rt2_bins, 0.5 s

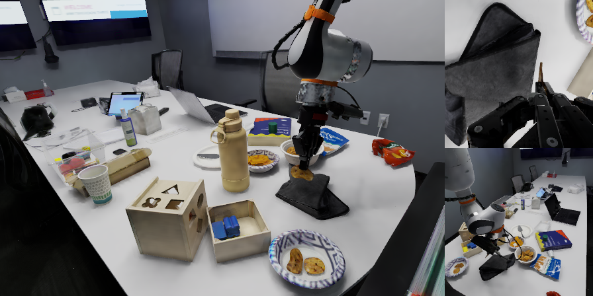R 379 -10 120, -7 34 -94, 3 94 34, 6. Camera 65 546 484, 69 -59 -43, -68 -73 -10

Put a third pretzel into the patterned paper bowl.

0 79 217 126 148 125 205 238
